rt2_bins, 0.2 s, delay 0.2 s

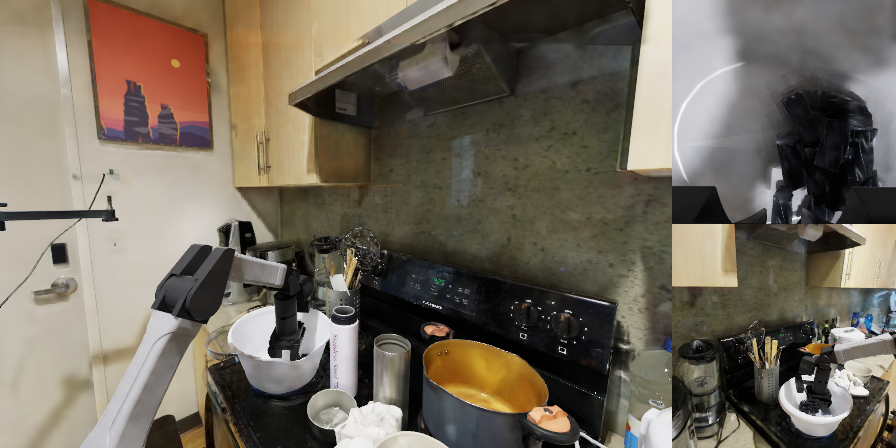R 398 100 53, 10 8 -99, 61 -79 0, 29. Camera 11 -435 517, 73 67 -12, 67 -74 0

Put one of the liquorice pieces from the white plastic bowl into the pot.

0 128 128 128 128 128 128 154
